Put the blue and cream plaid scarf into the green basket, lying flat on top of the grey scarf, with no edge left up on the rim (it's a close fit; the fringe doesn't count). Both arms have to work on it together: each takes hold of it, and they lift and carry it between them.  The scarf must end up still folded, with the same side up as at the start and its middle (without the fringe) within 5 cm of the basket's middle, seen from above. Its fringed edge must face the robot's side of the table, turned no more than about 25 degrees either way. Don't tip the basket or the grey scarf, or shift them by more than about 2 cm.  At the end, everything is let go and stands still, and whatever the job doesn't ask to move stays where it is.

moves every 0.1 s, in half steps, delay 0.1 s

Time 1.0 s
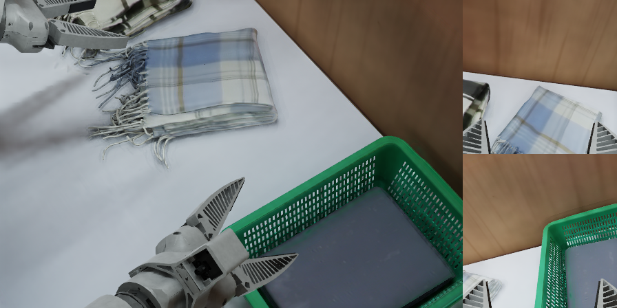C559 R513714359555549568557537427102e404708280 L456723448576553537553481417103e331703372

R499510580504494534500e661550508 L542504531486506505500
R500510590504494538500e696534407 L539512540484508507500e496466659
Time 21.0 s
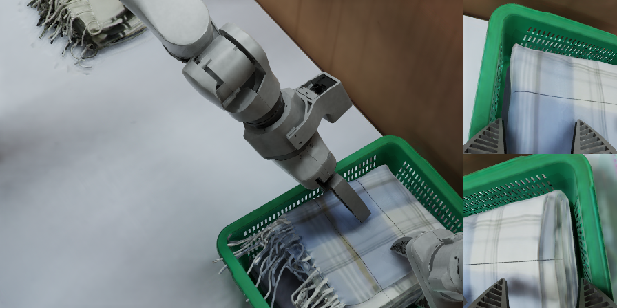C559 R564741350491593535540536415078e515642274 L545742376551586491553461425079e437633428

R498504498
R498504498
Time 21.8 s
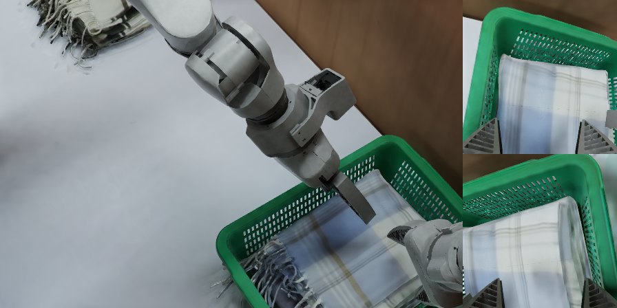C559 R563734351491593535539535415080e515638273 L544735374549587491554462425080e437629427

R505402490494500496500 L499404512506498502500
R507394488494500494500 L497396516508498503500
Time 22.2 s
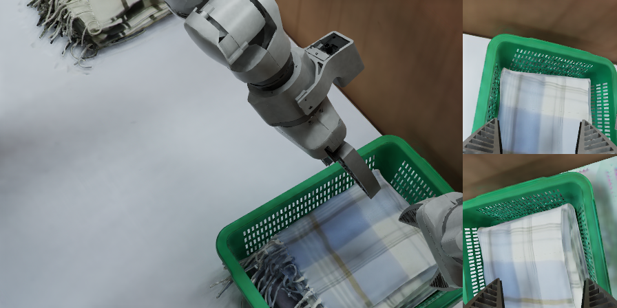C559 R565717349494595532540531414080e515630272 L544717376547588495556466424080e435619427

R496498496 L502498504
R496500498
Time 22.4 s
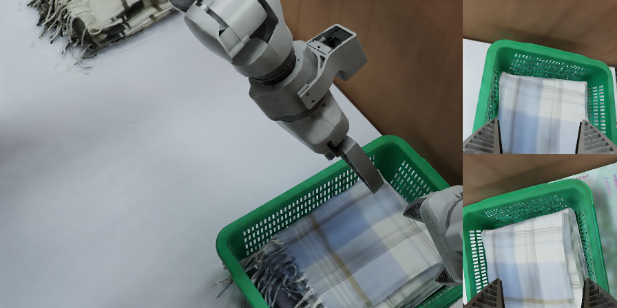C559 R565717349495595532540531414080e515630272 L544717376547588495556466424080e435619427

R496500496
R496500496
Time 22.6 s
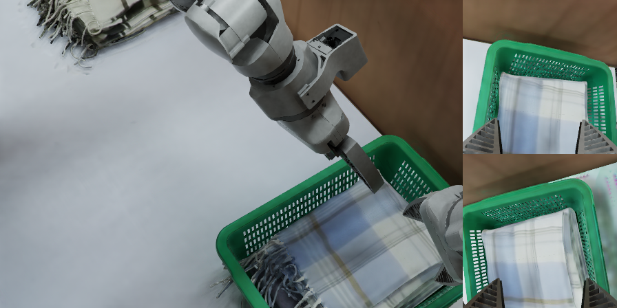C559 R565717349494595531540531414080e515630272 L544717376547588495556466424080e435619427

hold
hold
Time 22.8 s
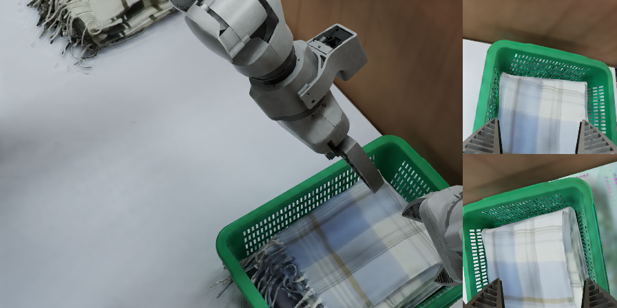C559 R565717349494595531540531414080e515630272 L544717377547588496556466424080e436619427

hold
hold
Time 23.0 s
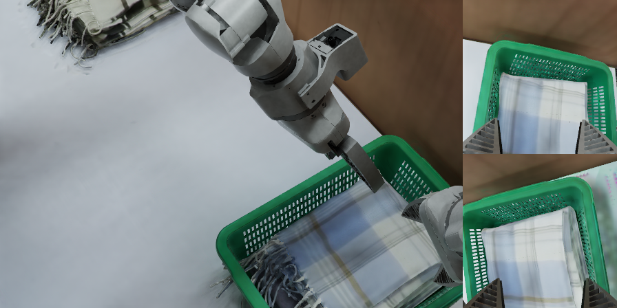C559 R564717349494595531540531414080e515630272 L544717377547588496556466424080e436619427

hold
hold
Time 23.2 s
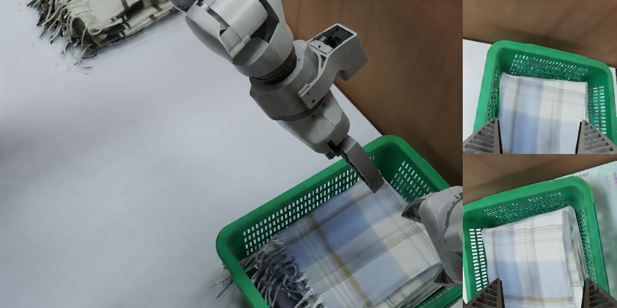C559 R564717349494595531540531414080e515630272 L544717377547588496556466424080e436619427

hold
hold
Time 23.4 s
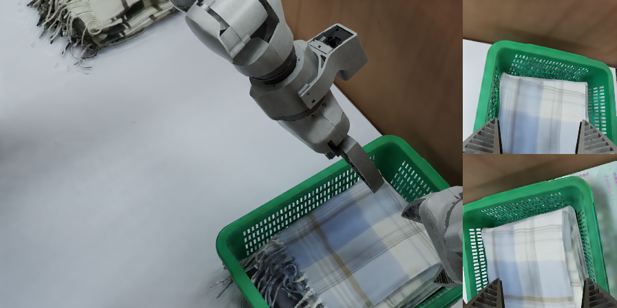C559 R564717349494595531540531414080e515630272 L544717377547588496556466424080e436619427

hold
hold
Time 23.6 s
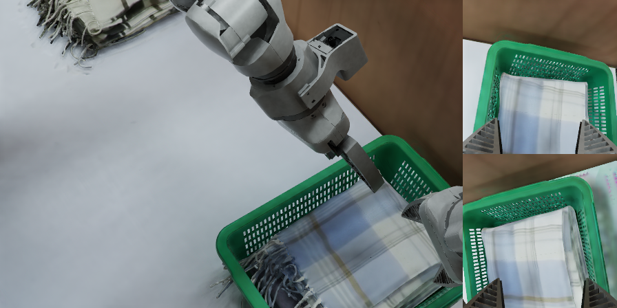C559 R564717349494595531540531414080e515630272 L544717377547588496556466424080e436619427

hold
hold
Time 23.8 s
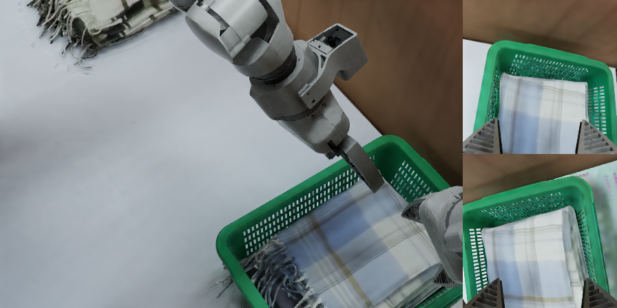C559 R564717349494595531540531414080e515630272 L544717377547588496556466424080e436619427

hold
hold
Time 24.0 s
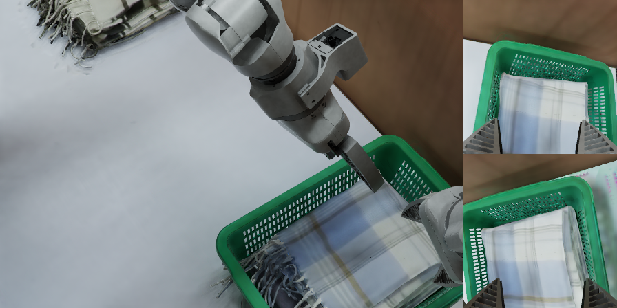C559 R564717349494595531540531414080e515630272 L544717377547588496556466424080e436619427

done
